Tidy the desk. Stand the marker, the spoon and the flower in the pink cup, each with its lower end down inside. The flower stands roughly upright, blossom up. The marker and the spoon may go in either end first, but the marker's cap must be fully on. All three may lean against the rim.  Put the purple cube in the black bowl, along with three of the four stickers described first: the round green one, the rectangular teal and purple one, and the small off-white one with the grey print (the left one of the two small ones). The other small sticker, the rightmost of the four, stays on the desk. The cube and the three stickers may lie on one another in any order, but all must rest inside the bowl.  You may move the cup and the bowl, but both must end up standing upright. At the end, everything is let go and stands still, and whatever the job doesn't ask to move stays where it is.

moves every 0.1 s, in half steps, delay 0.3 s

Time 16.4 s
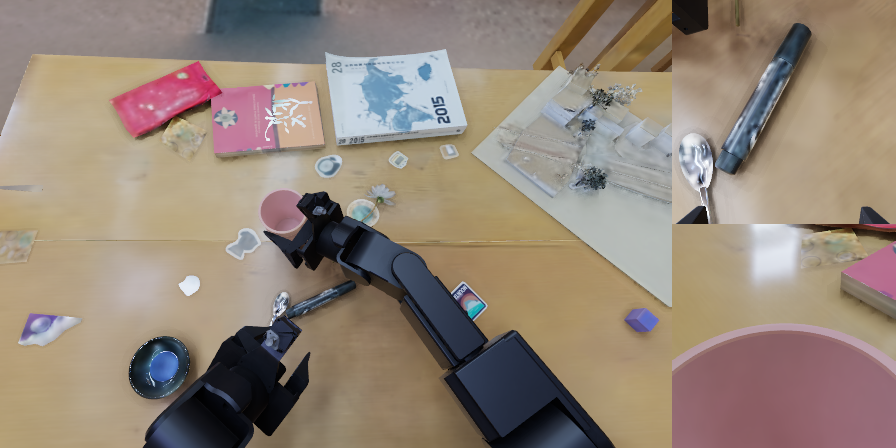C570 R478640302418530549552505585075e570613224 L488627250539577550579500439053e431614161

R515500510
R511500509
R503498503
hold
hold
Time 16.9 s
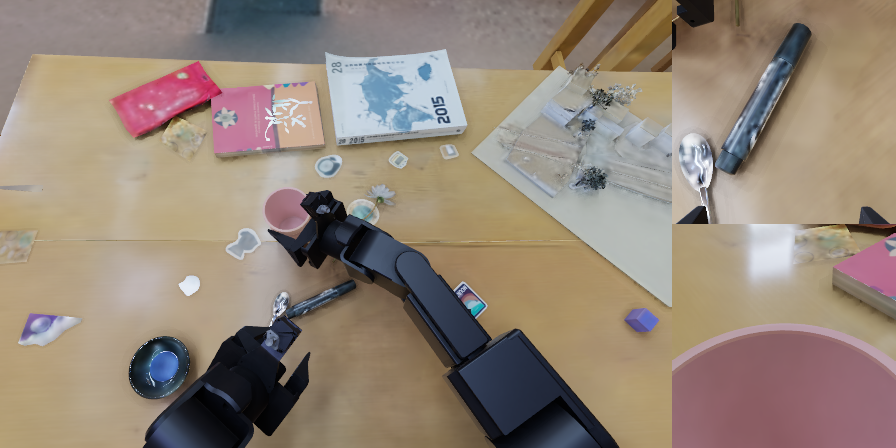C570 R480640303419531549553504585075e571613224 L488627250539577550579500439053e431614161

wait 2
R500506500
R500512500
R501514501497500500526
R500510500497500500526
R501508499499500499524
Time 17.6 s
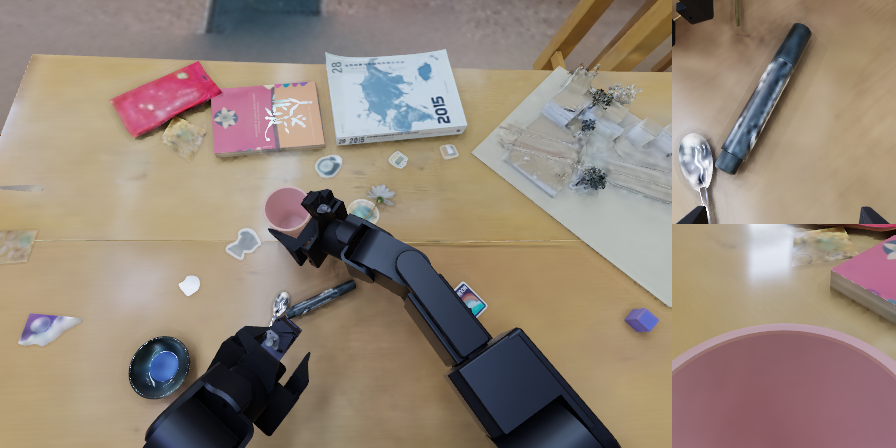C570 R480640303418530549553503585075e571612224 L488627250539577550579500439053e431614161

R500506497499500499506e511494511 Le486492506
R523494483e535506493 Le483490505
R547484471
R565462464
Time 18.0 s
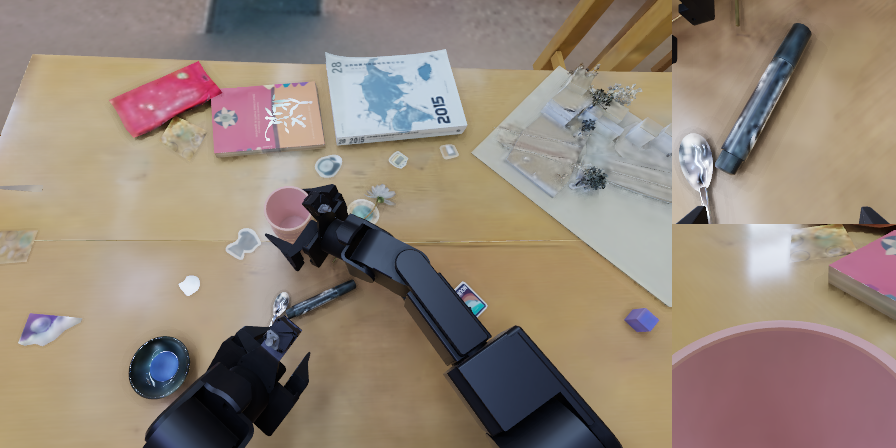C570 R480641304419530550553504585098e572612225 L488627250539577551579500439053e431614161

R563464450500502506500
R575454454500506506500
R588444461501508504500
R605438459501512504500
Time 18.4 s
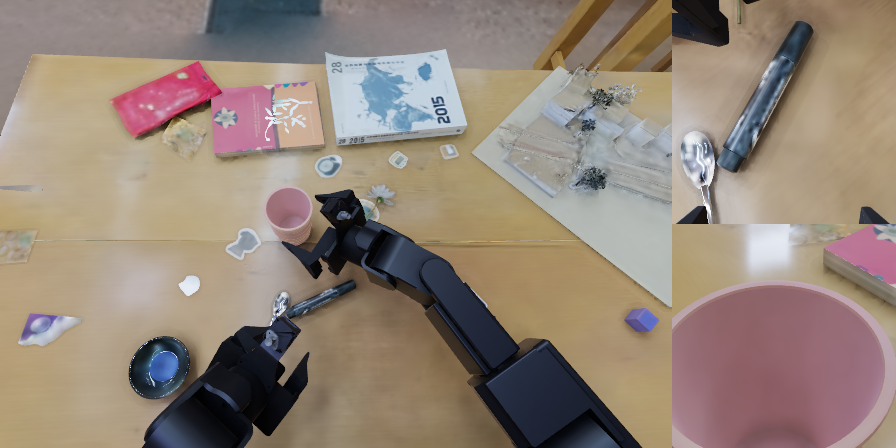C570 R489639299419534548552502585098e581615220 L487627250539577550579500439053e429613162

R614438453500516503500 Le486492506
R619438450500516500500 L513508516491510511500e488496556
R616436450500514500500 L527516533483520525500
R619432453503516500500 L545514563479526529500
